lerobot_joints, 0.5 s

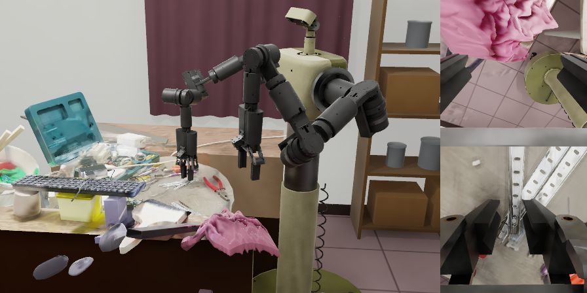R joints -29 78 32 -76 55 104 19, 430 -201 40, 0 0 -100, 53 -85 0, 23. L joints -156 -69 122 -103 -69 139 -61, 419 410 293, 2 -1 -100, 1 -100 1, 78. Camera 949 1611 857, -32 -88 -34, -94 35 0
{"right_j1.pos": -29.1, "right_j2.pos": 77.5, "right_j3.pos": 31.8, "right_j4.pos": -75.8, "right_j5.pos": 55.2, "right_j6.pos": 103.6, "right_j7.pos": 18.9, "right_grip.pos": 30, "left_j1.pos": -155.8, "left_j2.pos": -69.0, "left_j3.pos": 121.7, "left_j4.pos": -103.0, "left_j5.pos": -69.5, "left_j6.pos": 139.4, "left_j7.pos": -60.5, "left_grip.pos": 100}

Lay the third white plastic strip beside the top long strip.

{"right_j1.pos": -29.4, "right_j2.pos": 76.5, "right_j3.pos": 31.8, "right_j4.pos": -77.1, "right_j5.pos": 55.6, "right_j6.pos": 104.5, "right_j7.pos": 21.2, "right_grip.pos": 32, "left_j1.pos": -155.8, "left_j2.pos": -69.0, "left_j3.pos": 121.7, "left_j4.pos": -103.0, "left_j5.pos": -69.5, "left_j6.pos": 139.4, "left_j7.pos": -60.5, "left_grip.pos": 100}
